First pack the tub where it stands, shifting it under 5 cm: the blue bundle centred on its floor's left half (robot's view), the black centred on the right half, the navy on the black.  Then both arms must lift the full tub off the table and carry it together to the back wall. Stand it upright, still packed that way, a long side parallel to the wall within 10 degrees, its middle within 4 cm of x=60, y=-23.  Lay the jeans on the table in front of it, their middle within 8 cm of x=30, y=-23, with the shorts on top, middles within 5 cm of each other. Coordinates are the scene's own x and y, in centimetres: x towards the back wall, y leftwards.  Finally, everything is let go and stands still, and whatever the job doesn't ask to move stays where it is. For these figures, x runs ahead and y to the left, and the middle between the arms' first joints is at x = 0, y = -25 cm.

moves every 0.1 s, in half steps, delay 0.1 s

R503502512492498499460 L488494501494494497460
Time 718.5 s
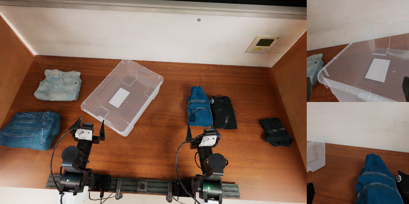C563 R556671316494512599599491507096 L438678321507507600598517492096

R507502521482498498460 L478490503487488493460
R510496537471494495467 L461476507478480488475
R511468545473490491484 L449450508480474484493
R512456553473486489493 L441442509478470481500
R511460555473484489500 L443446509478470481500
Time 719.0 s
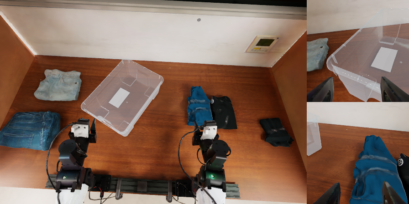C563 R560677322494536593599494509042 L432679321497524597599512500051

R509464557471484489500 L443450511478470481500
R511464559473484489500 L443452513480468480500
R516462563472486487500 L441454513478468481500
R518462562472486487500 L441456513478468481500
R520460566472486487500 L439456515480468482500
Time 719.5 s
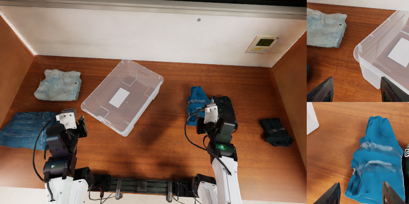C563 R562679333488568573598497520042 L420675322481551584598501522051

R522462566472486487500 L437458516480468484500
R524466568472488487500 L435462516478468485500
R526468569472488485500 L433464516478466486500
R527472571472488485500 L431466516478466486500
R529474571472488485500 L429466517478466488500
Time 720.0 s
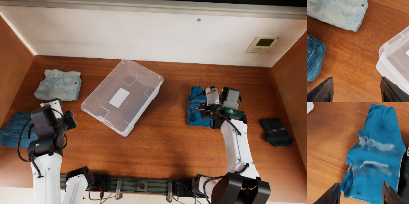C563 R566679343485587547596502527042 L409673323473572564591497541051

R526476569472488485500 L427468517478466488500
R522476566476488485500 L431472516481468490500
R517478554486490488500 L447472514489474495500
R511480541493492489500 L453472514492478497500
R508480531497492490500 L457476509492480497500
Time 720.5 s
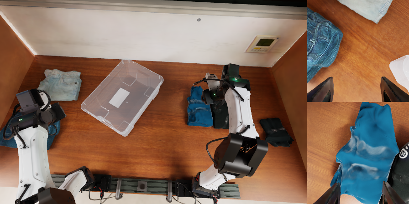C563 R570678352487596525595505531042 L400672324472585545583498556051

R506482530497494492500 L457476511492480499500
R505484526499494492500 L461480511494482499500
R503486522499494494500 L465480510496484500500
R502486518502494496500 L467480508496486500500
R500486516503496496500 L469480508494486501500
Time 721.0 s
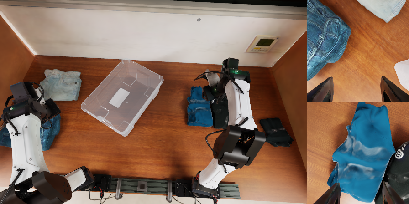C563 R571678355488597520594505533042 L395671325472589535578499563051

R500486514505496495500 L467480510494486501500
R499486512505496495500 L469482510496488502500
R497486512506496497500 L473484507500490504500
R499490510 L478482505502492504500
R499494508 L483482506502494504500
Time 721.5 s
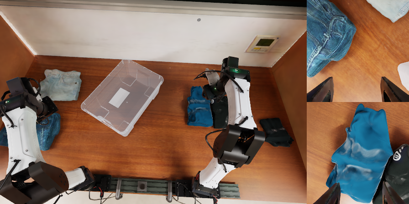C563 R571676356489597522594503534042 L393671325473591530575501566051

R500498504 L485482506503494506500
L485484506503494506500
L485486506502496504500
L489488505
L492492503
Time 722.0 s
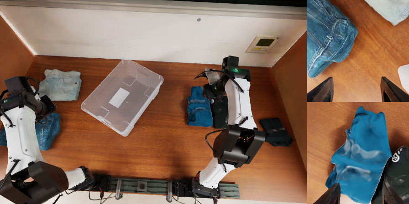C563 R571676356489597522594502535042 L391669326471591530574501567051

L496496500
hold
hold
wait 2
R495518509494500499500
R490538517489500495500
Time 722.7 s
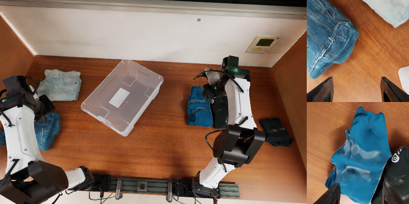C563 R572676357489597522594502535042 L391669326470591530573501568051

R483562524483500494500
R481574524481500492500
R487564524483502492500
R489562524485504492500
R491562523487504492500
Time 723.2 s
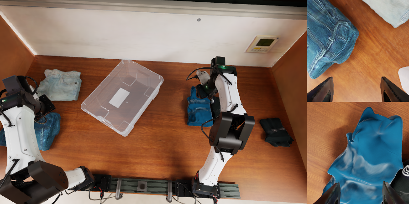C563 R567691362492599510593503538042 L391669326470591530573501568051

R494562515489504495500
R499560506494504497500
R502548502496506498500
R501546492494504499500
R500542486490504499500
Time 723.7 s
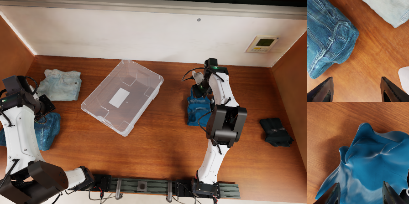C563 R567700367495599510593501537042 L391669326470591530573501568051

R500534480490504499500
R500524480492504499500
R500524480492504499500
R500522480490504499500
R500522480490504499500
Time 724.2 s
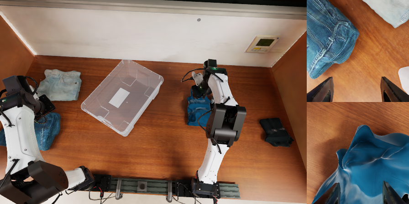C563 R567701367495599510593501537042 L391669326470591530573501568051

R500520480492502499460
R500520482492502501460
R500526482490500501481
R498526482490500501491
R496524484490500503491
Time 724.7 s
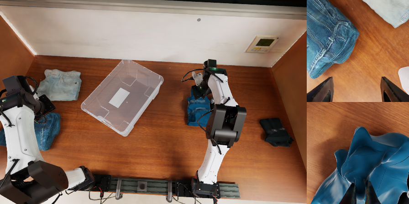C563 R567701367496599511593500536009 L391669326470591530573501568051

R498522486492500503491
R497520488492500503491
R498520486492500503491
R485502476492500503491
R474484465492500503491
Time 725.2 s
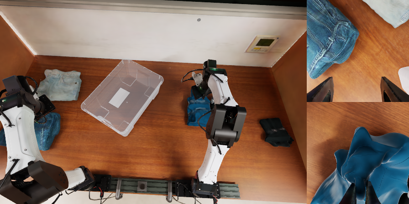C563 R567701367496599511593500536009 L391669326470591530573501568051

R464458456494500503491
R458432453
R468390472510500503491
R481350496527502503491
R483320512541502503491
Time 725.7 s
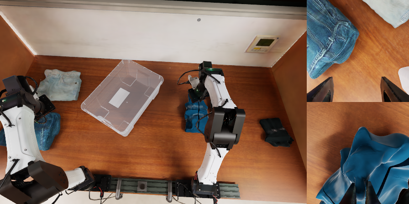C563 R561695357495600501593504536009 L391669326470591530573501568051

R487346524538502501491
R477338527542500501491
R466332520541500503491
R472356517537500504491
R468338518543500503491
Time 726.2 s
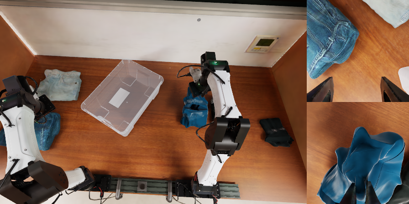C563 R557676359495599512593500536009 L391669326470591530573501568051

R465324512543502505491
R471348510539500503491
R469342510543502503491
R472358501535502504491
R470358506537502504491
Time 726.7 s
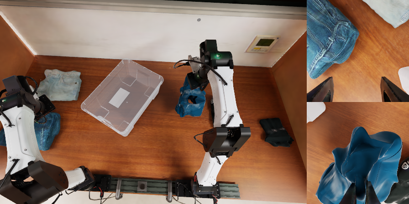C563 R550656360494597525593496536009 L391669326470591530573501568051

R483398508531500504491
R493442507520502502491
R498464504512502503491
R500464504512500501491
R498462504512500501491
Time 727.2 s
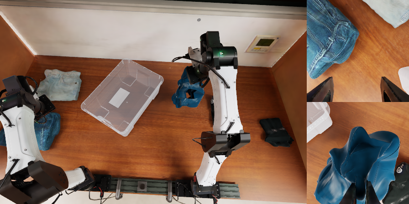C563 R548648361493595532593495535009 L391669326470591530573501568051

R498458502514500502491
R498460500514500502491
R498472498510500501491
R500472496508500501491
R500474496508500501491
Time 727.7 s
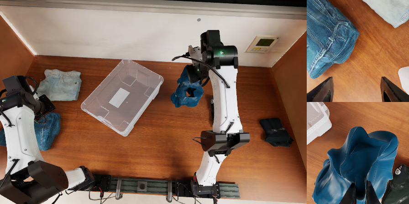C563 R548646362493593535593494535009 L391669326470591530573501568051

R499480494506500501491
R499488494
R500494496
hold
hold
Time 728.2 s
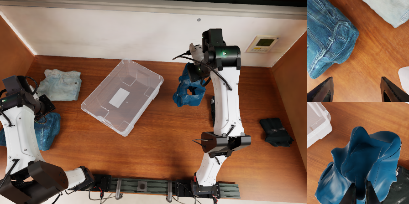C563 R548643361493592538594493535009 L391669326470591530573501568051

hold
hold
hold
hold
hold
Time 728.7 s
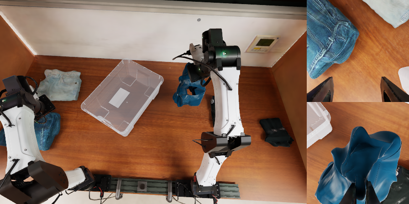C563 R548643361493592538594493535009 L391669326470591530573501568051

hold
hold
hold
hold
hold
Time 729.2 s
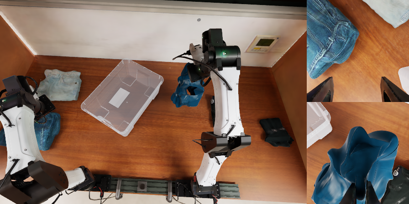C563 R548643361493592538594493535009 L391669326470591530573501568051

hold
hold
hold
hold
hold
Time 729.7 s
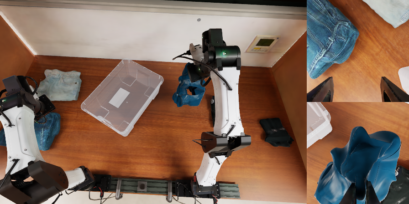C563 R548643361493592538594493535009 L391669326470591530573501568051

hold
hold
hold
hold
hold
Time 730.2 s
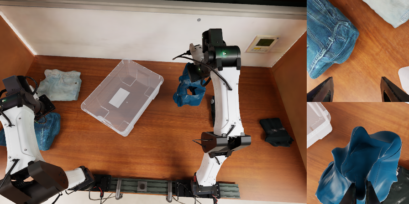C563 R548643361493592538594493535009 L391669326470591530573501568051

hold
hold
hold
hold
hold
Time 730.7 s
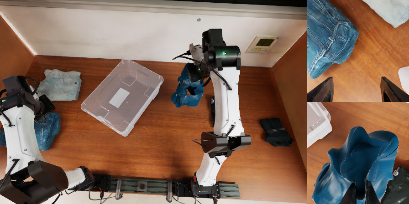C563 R548643361493592538594493535009 L391669326470591530573501568051

hold
hold
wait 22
R486484498504490502491
R469466494510480503491
R440458489513470505491
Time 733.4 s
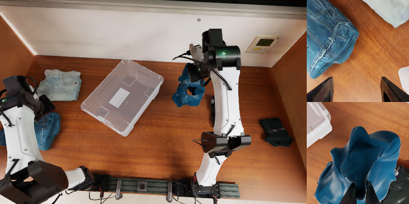C563 R548643361493592537593493536009 L391669326470591530573501568051

R418452486515462506491
R418456486513462507491
R415462484515462508491
R412470484515462508491
R411480482513462508491
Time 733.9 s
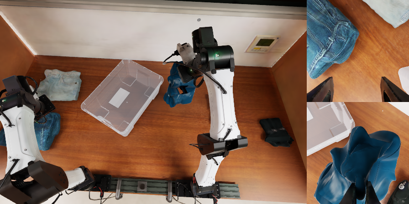C563 R532637359482589542583491554009 L391669326470591530573501568051

R409488479511462507491
R409492481511462507491
R409494479511462507491
R407494477509462507491
R406494475509462507491
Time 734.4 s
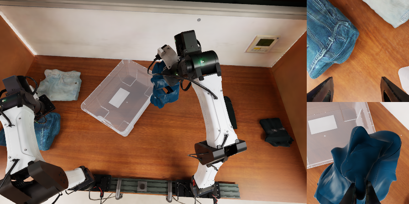C563 R515636356470585543569489571009 L391669326470591530573501568051

R407492477511462509491
R407494477511462509491
R406494475511462507491
R408492473511462507491
R406494475511462507491
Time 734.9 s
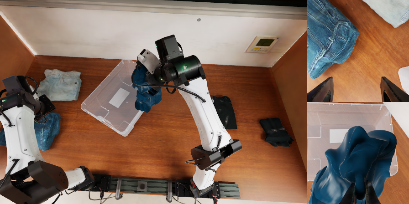C563 R496635352457580541552485584009 L391669326470591530573501568051

R407498477509462507491
R405504479509462505491
R405524483504460502491
R404544489500460498491
R407552493498460498491
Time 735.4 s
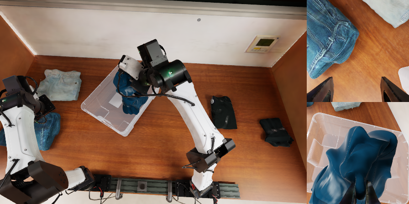C563 R480636346448578535533481592009 L391669326470591530573501568051

R429566498491466493491
R452574500489474489491
R468586502484478486491
R474568501487482490491
R478572501485484490491
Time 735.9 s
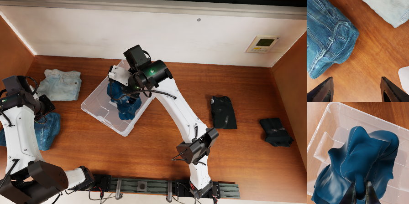C563 R473651346452585520519487597009 L391669326470591530573501568051

R478576501485484490491
R480582500482484488491
R480594500480486486491
R478598503480486486491
R480576500485488492491
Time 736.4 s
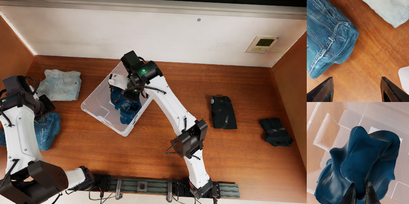C563 R473666345460591508513496599009 L391669326470591530573501568051

R469564508492490497491
R457556513496492500491
R438552522501494506491
R428550525503498510491
R425546527503500512491
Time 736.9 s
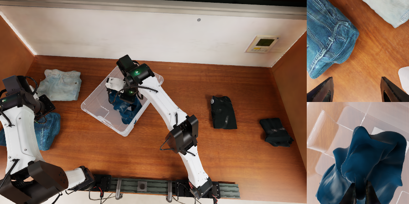C563 R465673349459591509510494599009 L391669326470591530573501568051

R428544525503502510491
R437556516
R446566506496504498491
R461572493493504491491
R472576487492504485491
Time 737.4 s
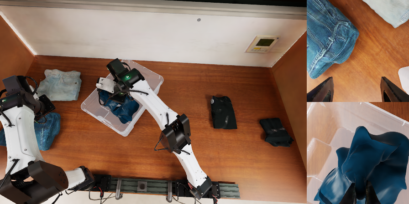C563 R454676351453587513510490599009 L391669326470591530573501568051

R485566494492504485491
R489570493492504485491
R489564491492504487491
R488556487492504487491
R489556489493502489491
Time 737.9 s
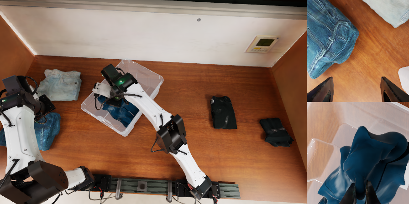C563 R452682348459590513511491599009 L391669326470591530573501568051

R491558489493502489491
R493556491493502489491
R493558489491502489491
R492562487490500487491
R492564487490500487491
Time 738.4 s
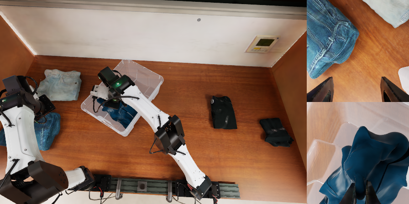C563 R450685346463592513511491599009 L391669326470591530573501568051

R493558489491500489491
R493546495493500493491
R496538497493502495491
R496536498493502495491
R496538498493500495491
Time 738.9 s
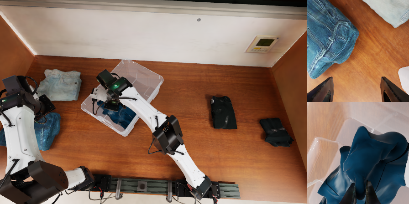C563 R450687345465593511511492599009 L391669326470591530573501568051

R496536498493500495491
R496532497495500495491
R500522496
R502512498
R502506498
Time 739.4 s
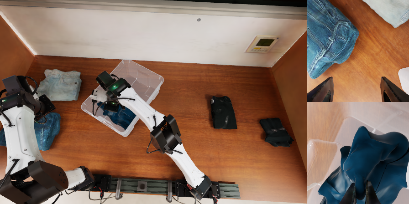C563 R449691345466594510511493599009 L391669326470591530573501568051

R500506498
hold
hold
hold
R500502500498500500533
R500502500498500500533
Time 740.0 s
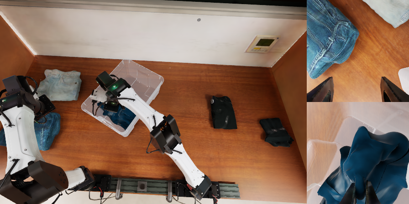C563 R449692345467594509511494599014 L391669326470591530573501568051

R498500500500500502521
R495492505
R496490502
R500492500
R500464500505498505500
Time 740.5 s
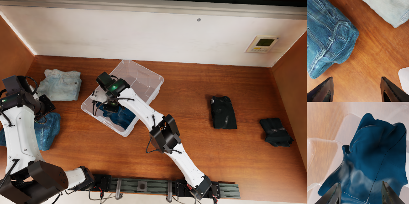C563 R449693345467594509512495599040 L391669326470591530573501568051

R502438498507498509500
R534414498509504511500
R564392498512508515500
R586402498512512515500
R597430504507514511500
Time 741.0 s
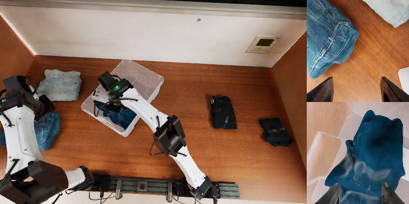C563 R455684343464592513514491599040 L391669326470591530573501568051

R601468502501514506500
R568490500498510502500
R566492496498508502500
R572484495500510504500
R588476495501512506500
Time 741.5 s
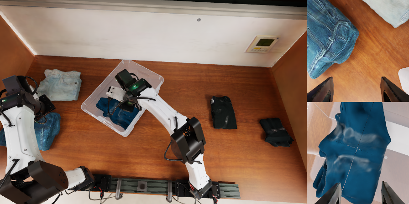C563 R470684343465593515522493597040 L391669326470591530573501568051

R567470502503510506500
R566474500503508506500
R572482495503508506500
R586486492500508504500
R566480498502506504500
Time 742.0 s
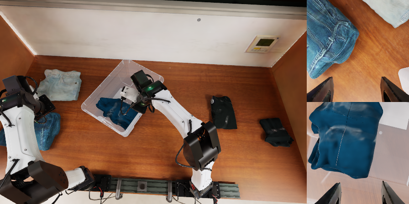C563 R487683343467593516532495595040 L391669326470591530573501568051

R564480498505506505500
R572486493502506504500
R586488492500510504500
R564482498502506504500
R564484494502506504500
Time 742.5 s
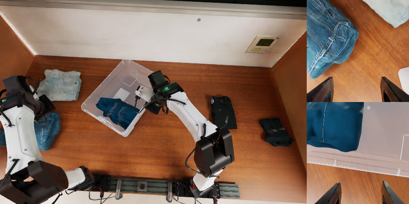C563 R502683343468593519540495592040 L391669326470591530573501568051

R571488491502506504500
R587492490500508504500
R564486492502506504500
R559488491502504504500
R569492488500506502500
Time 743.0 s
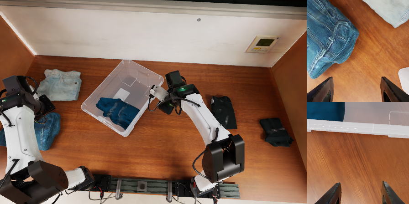C563 R515683343468593521546496589040 L391669326470591530573501568051

R585494488500508502500
R563490490
R559490489502504504500
R567494486500504504500
R585496486500508502500
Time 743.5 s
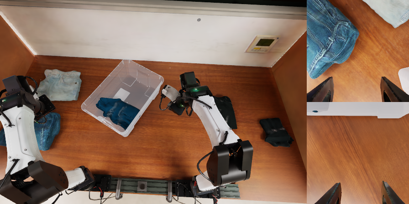C563 R528683343470593522552497585040 L391669326470591530573501568051

R561492487
R557492487502502502500
R565492486500504504500
R583496486500508504500
R559494489
